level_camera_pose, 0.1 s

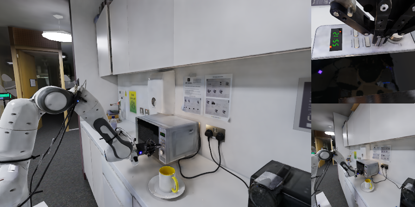R 20 419 958, 90 3 44, -7 99 7, 1. Camera 548, 0 14 99, 100 1 0
R505605490590503544493599507001

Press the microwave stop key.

R502606487590504544492599506041
